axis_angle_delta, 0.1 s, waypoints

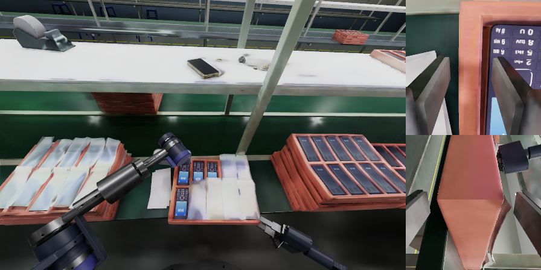R 347 -261 23, 55 84 0, 0 0 100, 63. L 620 115 57, 26 -1 -97, -6 -100 0, 30. Camera 203 37 754, 67 -8 -74, -6 -100 5

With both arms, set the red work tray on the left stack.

right position: 0.2 0.3 0.0; rotation: 0.90 -0.40 -0.18 0.1; gripper: 6.2
left position: 0.0 0.0 -0.2; rotation: -0.89 -0.39 0.22 0.1; gripper: 3.0
